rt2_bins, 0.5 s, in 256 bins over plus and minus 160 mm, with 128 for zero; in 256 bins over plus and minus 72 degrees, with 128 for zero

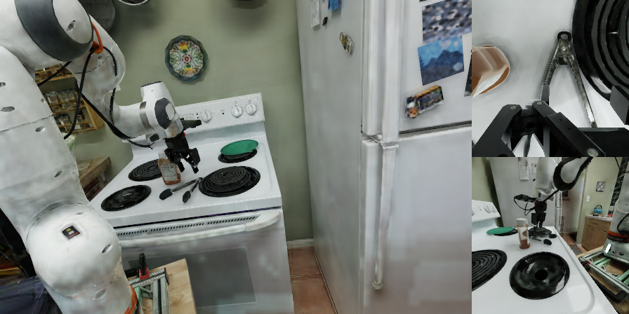R 485 -238 76, 13 -14 -98, -73 -69 0, 66. Camera -426 -208 466, 90 -22 -38, -30 -94 -16

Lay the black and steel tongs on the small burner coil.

0 128 128 128 127 128 128 63
